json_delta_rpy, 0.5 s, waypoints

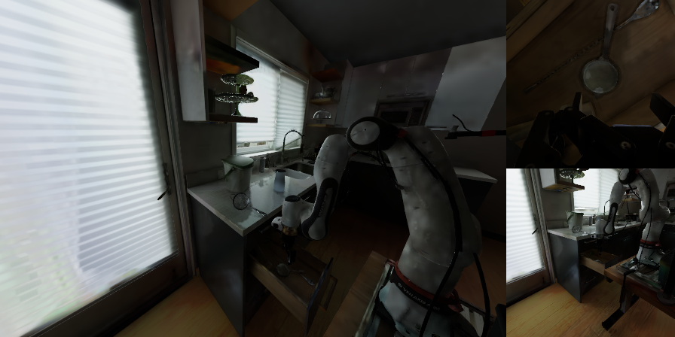R 412 120 -188, -1 0 -100, -87 50 0, 88. Camera 63 627 469, 76 -58 -29, -60 -80 3

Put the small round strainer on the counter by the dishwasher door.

{"arm": {"position": {"x": 12.6, "y": -2.1, "z": -105.2}, "rotation": {"roll": 4.2, "pitch": -3.2, "yaw": -8.0}, "grip": 1.00}}
